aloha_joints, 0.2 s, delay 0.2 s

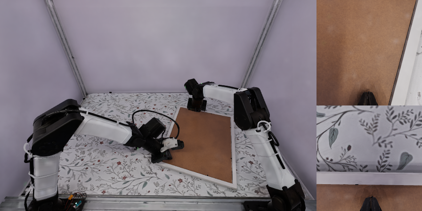R joints 26 141 119 -47 19 38, 524 -206 37, 45 -15 -88, -28 -96 2, 0. L joints -58 115 67 -8 18 25, 205 -31 27, 3 -62 -78, -100 -2 -2, 0. Camera -179 3 650, 77 2 -63, 2 -100 -2
[-1.018, 2.005, 1.174, -0.137, 0.313, 0.430, 0.00, 0.453, 2.454, 2.071, -0.826, 0.329, 0.665, 0.00]

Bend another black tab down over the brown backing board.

[-1.018, 2.015, 1.166, -0.174, 0.304, 0.437, 0.00, 0.480, 2.496, 2.153, -0.819, 0.386, 0.704, 0.00]
